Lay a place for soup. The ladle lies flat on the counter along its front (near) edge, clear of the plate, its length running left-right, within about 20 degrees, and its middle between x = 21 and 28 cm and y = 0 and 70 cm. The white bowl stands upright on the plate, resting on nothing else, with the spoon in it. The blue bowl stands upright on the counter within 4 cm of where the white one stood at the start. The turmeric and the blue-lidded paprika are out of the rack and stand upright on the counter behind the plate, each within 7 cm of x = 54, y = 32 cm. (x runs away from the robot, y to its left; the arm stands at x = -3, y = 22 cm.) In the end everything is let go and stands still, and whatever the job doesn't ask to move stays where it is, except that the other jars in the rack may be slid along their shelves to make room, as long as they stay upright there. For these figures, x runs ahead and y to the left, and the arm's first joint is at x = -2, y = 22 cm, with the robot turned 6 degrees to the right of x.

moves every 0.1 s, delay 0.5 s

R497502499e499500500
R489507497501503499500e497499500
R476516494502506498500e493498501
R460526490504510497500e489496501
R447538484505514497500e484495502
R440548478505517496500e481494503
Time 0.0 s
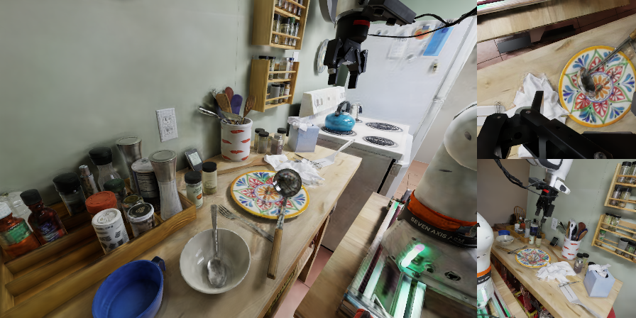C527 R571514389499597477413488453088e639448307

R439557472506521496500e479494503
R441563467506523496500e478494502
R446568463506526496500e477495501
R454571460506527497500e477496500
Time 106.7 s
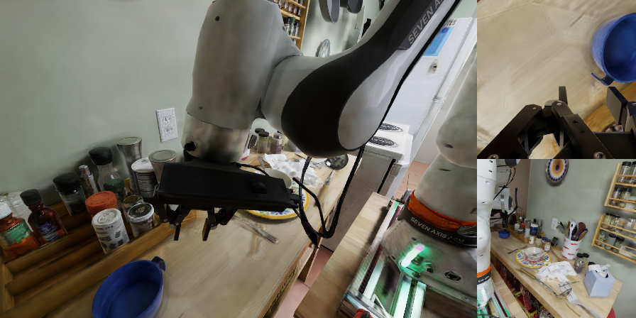C527 R479571310477597496405477479045e588445339

R493514498502502497500
R494513499502502497500
R494512499502502498500
R494512499502502498500
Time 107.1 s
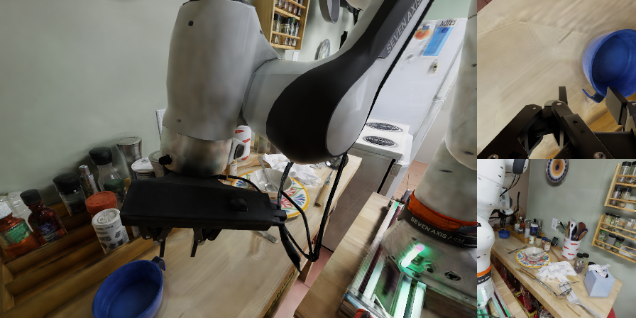C527 R475573304480598495404479481045e581448345

R496511501503502498500
R498509503503502498500
R499507505503502498500
R500506506503502498500
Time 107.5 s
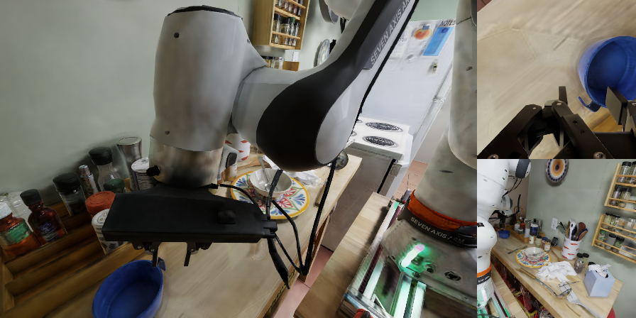C527 R473576302481598494404480481045e576451347

R500506507503501498500
R501506506503501498500
R501505504
R500504502
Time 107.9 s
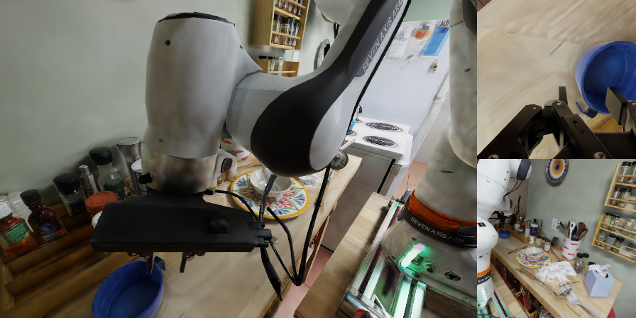C527 R472577300481598494404480482045e574452347

R500502501
hold
hold
hold
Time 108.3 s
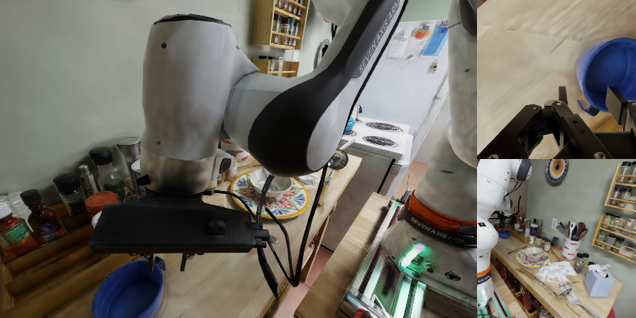C527 R472578301482598496403481482045e574453348

hold
R493507496
R486515492
R484525491
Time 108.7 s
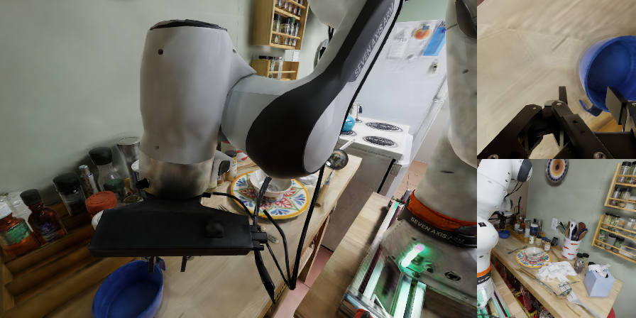C527 R472579302483598496403482482045e572454348

R486533491
R489535494
R490533495
R490525495
R491518495497500502500
R492509495498500502460
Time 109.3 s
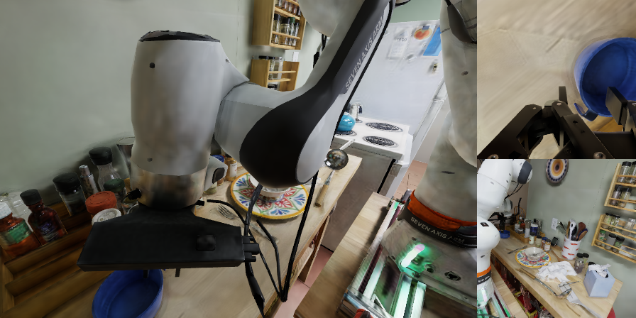C527 R469583301482598498403482482045e568457348

R494503495498500502460
R495499495498500502460
R496498496498500502468
R497498497498500502477
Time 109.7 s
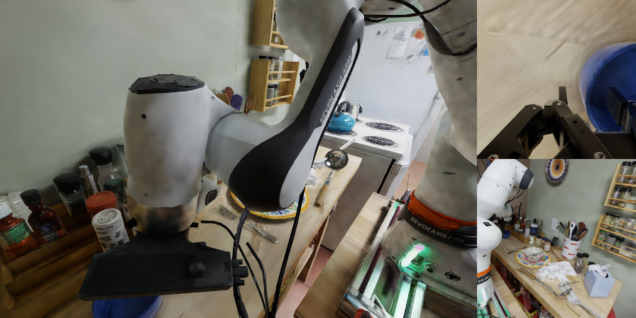C527 R468592301484599499403484482045e562461349

R498499497498500502487
R498499498498500502494
R499500498499500501494
R501500499499500501494
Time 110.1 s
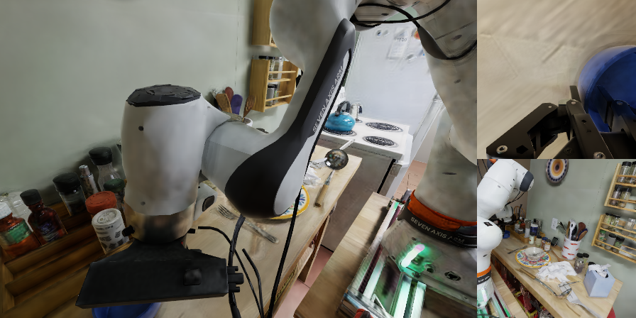C527 R467594300484599498403484482018e560463349

hold
R502500500
R503500501
R502500501
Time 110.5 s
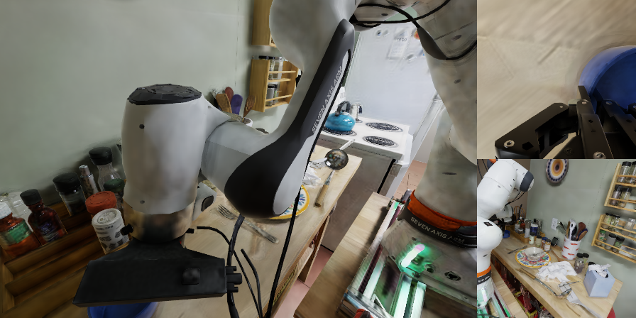C527 R466593300483598497403483482006e560463349

R503493502
R505487502
R506478502
R507470503
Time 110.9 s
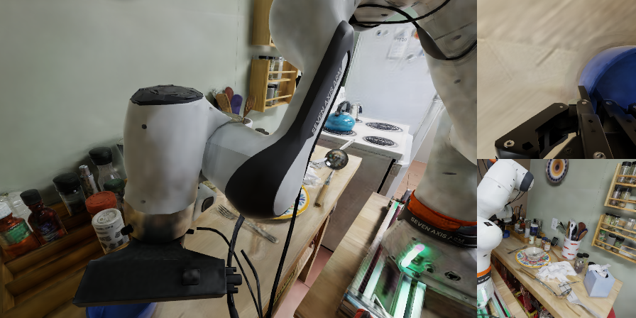C527 R466593299482598496403482483006e560463349

R507473503
R508480505
R509488505502499498494
R509493505501499497494
R508494504501499497494
R506495504
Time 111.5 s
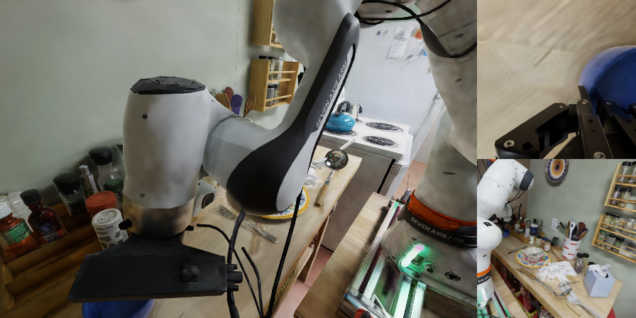C527 R465590298481598496403480483006e562462349

R504495503
R502497502
hold
hold
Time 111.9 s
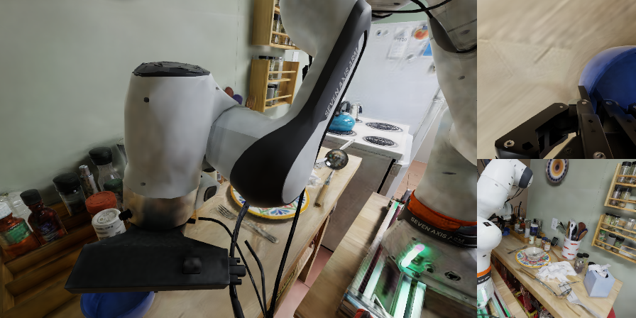C527 R466587299481598496403480484006e564460348

hold
hold
hold
hold
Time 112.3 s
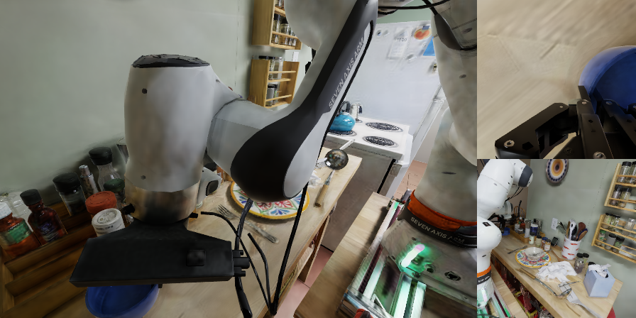C527 R467586300482598497403482483006e566458348

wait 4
R513501505
R526501512
R531500514
R537497518
R542495520
R538495518
R541494519
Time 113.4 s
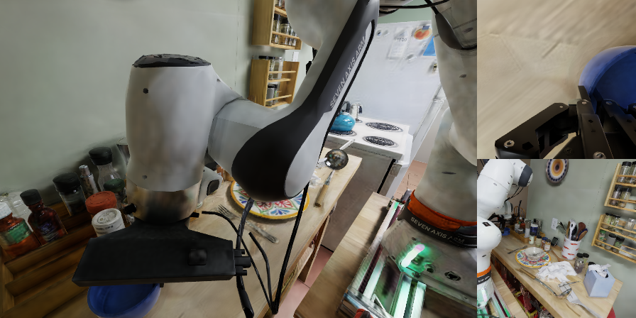C527 R469586300483598497403483483006e566458348

R543494520501499503494
R538494518501499503494
R540495521502499503494
R541495523503500503494
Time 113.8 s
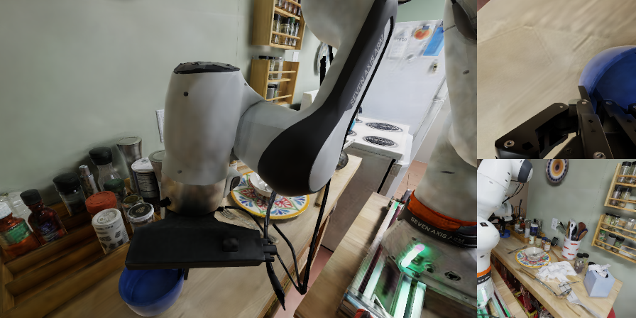C527 R478587305484599496403484483006e572454348

R535495521503500503494
R532502521504500504494
R528508521505499504494
R517513514504499504494
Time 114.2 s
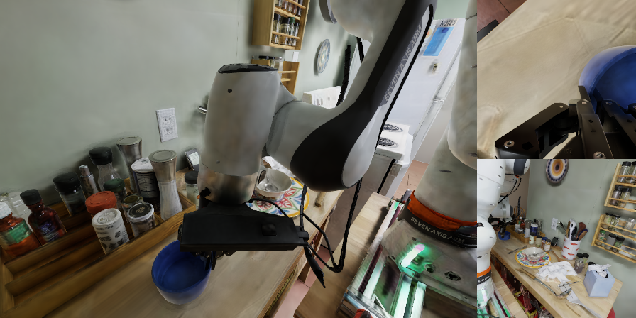C527 R491587310485599494403484483006e582448344

R507515508502499503494
R498512502500500503494
R494510495498501502494
R493507490496501502494
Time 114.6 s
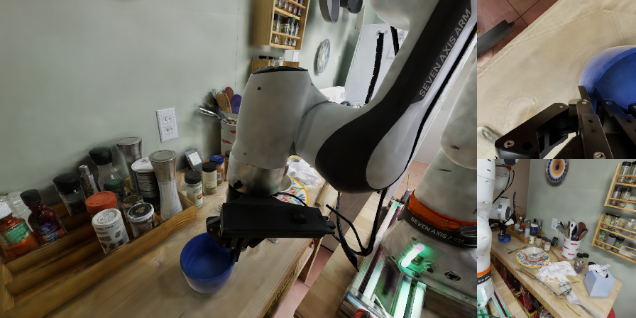C527 R501588314485599494403484484006e589444338

R492503488497501502494
R491500489497501502530
R490499490498501503530
R490499490498500503528
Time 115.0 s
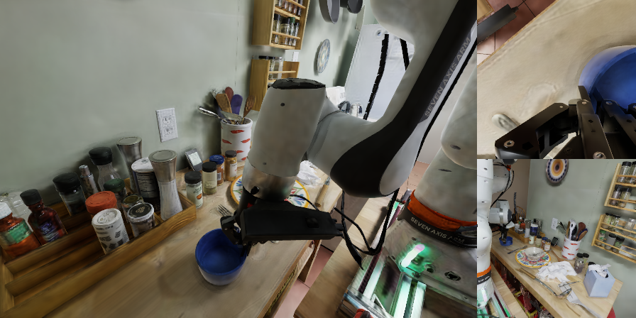C527 R506592320484599500403484481006e590444337

R493500492498500502519
R496501494498500501510
R498501497
hold
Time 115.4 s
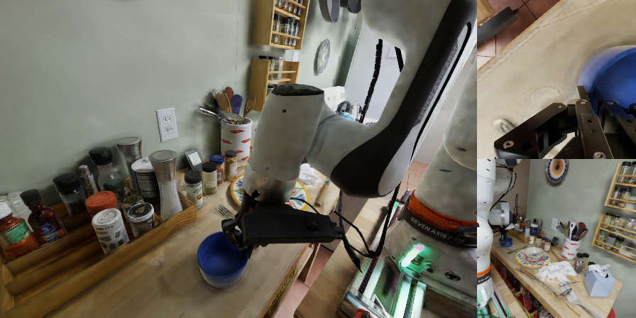C527 R506593319484599499403484482013e588445340

hold
hold
hold
hold
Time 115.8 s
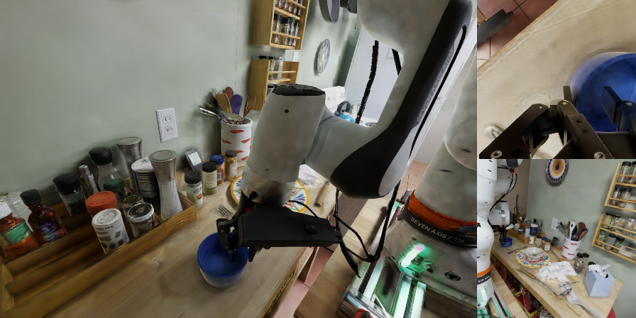C527 R504593317482598497403482482037e587445341

hold
hold
R503487502
R505474502
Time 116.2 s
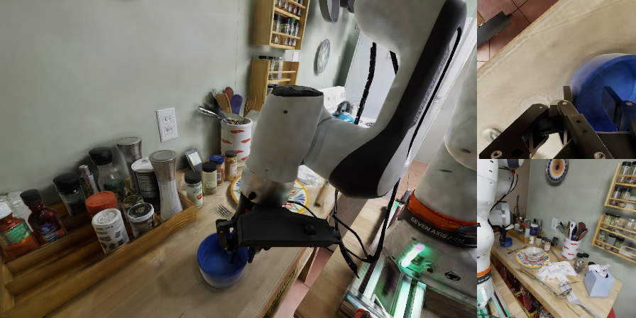C527 R504593317482598496403482482037e587445341

R509456505e564486414
R517442511504499499500e586488398
R520427512506498499524e602494394
R518411507505497501524e612501399
R512420501504497503521e597505421
R508441498504497504511
R510471500503497502500
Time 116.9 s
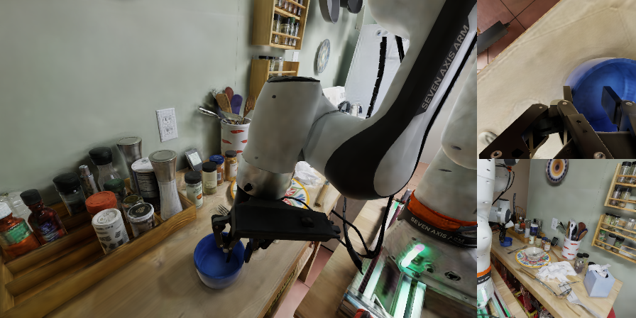C527 R502589315482598492403481485037e592444335

R511493503
R510503504498499498500
R509505503497499498500
R507503502498498498500
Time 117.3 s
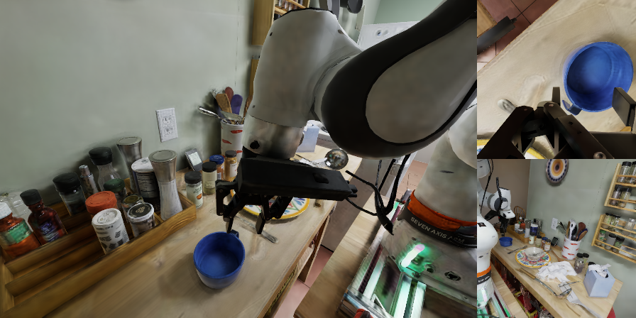C527 R504567317482598497403481484061e612442314

R504501500
hold
hold
hold
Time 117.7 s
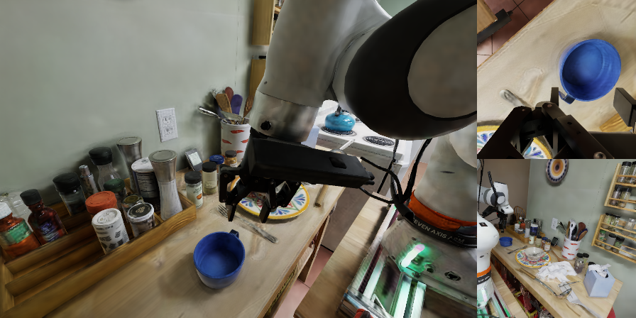C527 R505565317481598498403481483060e619443309

hold
hold
hold
hold
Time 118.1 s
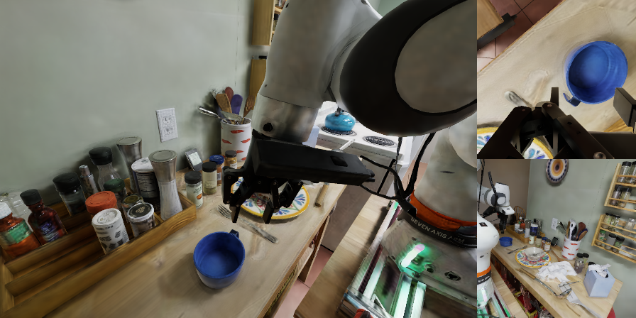C527 R507566317483598496403482482060e619443309

hold
hold
hold
hold
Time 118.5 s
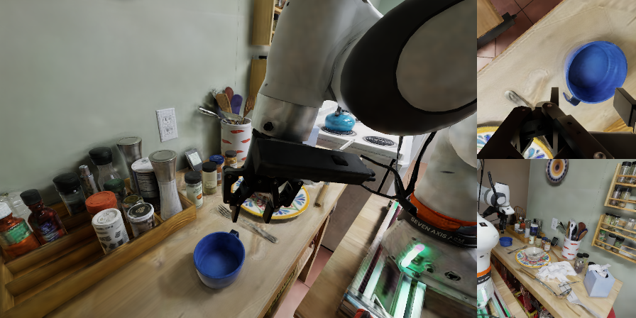C527 R507566317483598496403482482060e620443309

hold
hold
hold
hold
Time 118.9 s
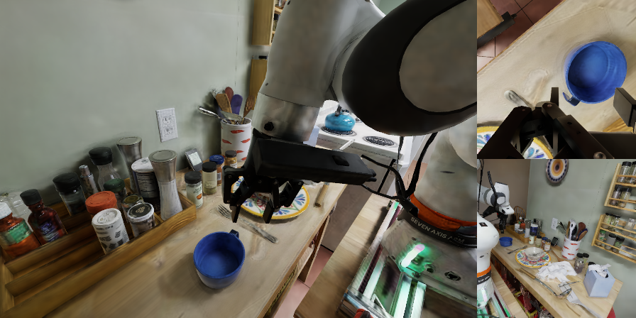C527 R507566317482598497403482482060e620444309

hold
hold
hold
hold
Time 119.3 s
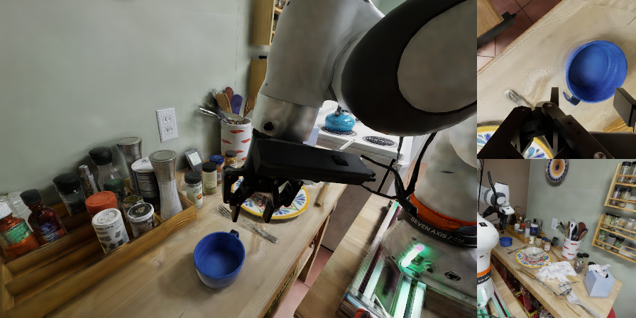C527 R507566318482598497403482482060e620444309

hold
hold
hold
hold
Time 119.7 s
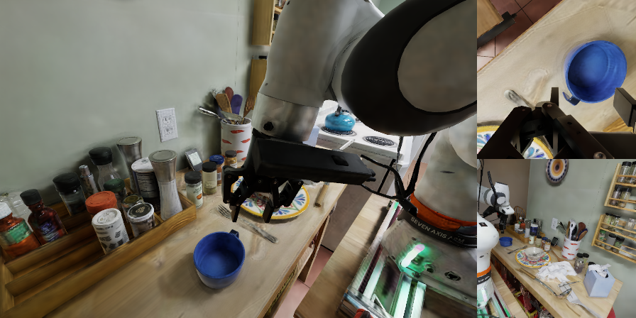C527 R507566317482598497403482482060e620444309

done
